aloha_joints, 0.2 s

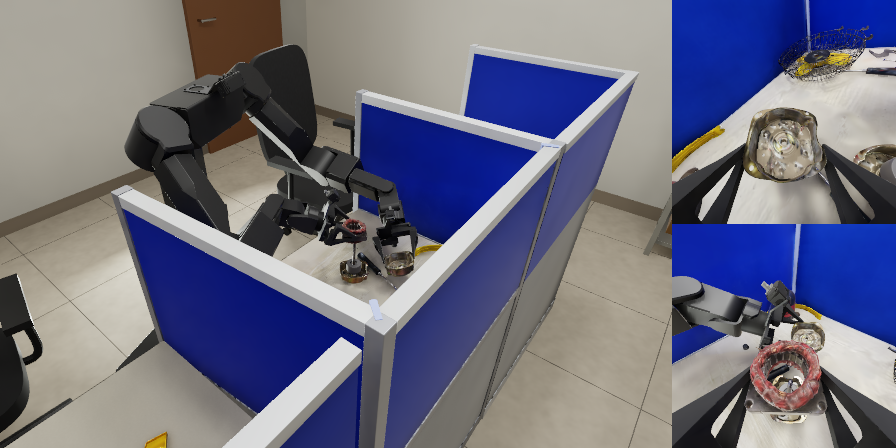R joints -53 21 100 -116 -65 -76 4, 424 6 166, 86 36 -35, 39 -92 0, 70. L joints 40 -15 -31 55 3 -52 0, 561 26 90, 37 -84 -39, -93 -29 -23, 83. Camera 732 -1009 912, -27 78 -56, 94 33 0
[0.700, -0.262, -0.549, 0.959, 0.055, -0.916, 0.004, 0.83, -0.928, 0.366, 1.748, -2.031, -1.128, -1.330, 0.078, 0.70]

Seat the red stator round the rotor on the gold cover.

[0.700, -0.262, -0.549, 0.959, 0.055, -0.916, 0.004, 0.65, -0.894, 0.379, 1.715, -2.015, -1.063, -1.317, 0.098, 0.50]
